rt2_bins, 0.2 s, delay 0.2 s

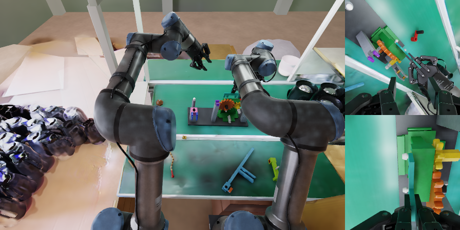R 733 -353 193, 1 25 -97, -100 2 0, 7. L 707 -158 393, 13 -62 -77, 71 -49 51, 44. Camera -85 -1 914, 65 2 -76, 3 -100 -1

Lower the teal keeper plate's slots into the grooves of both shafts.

0 128 127 126 129 128 129 255 128 128 128 128 128 128 128
